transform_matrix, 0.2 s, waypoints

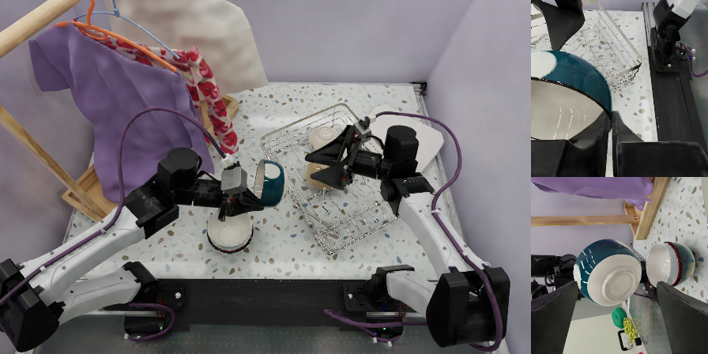R 255 -113 256, 41 89 -22, 1 -25 -97, 84. L 155 10 251, 3 -97 -23, -100 -3 -1, 5. Camera -164 0 952, 48 0 -87, 0 -100 0
right matrix: 0.913 0.010 0.408 0.255 -0.393 -0.246 0.886 -0.113 0.109 -0.969 -0.221 0.256; gripper: 0.084
left matrix: -0.003 -1.000 0.029 0.155 -0.233 -0.028 -0.972 0.010 0.973 -0.009 -0.233 0.251; gripper: 0.005

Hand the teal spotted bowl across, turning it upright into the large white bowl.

right matrix: 0.946 -0.029 0.322 0.266 -0.295 -0.483 0.824 -0.126 0.132 -0.875 -0.466 0.224; gripper: 0.085
left matrix: -0.061 -0.998 -0.011 0.141 -0.489 0.039 -0.871 0.032 0.870 -0.048 -0.490 0.234; gripper: 0.000
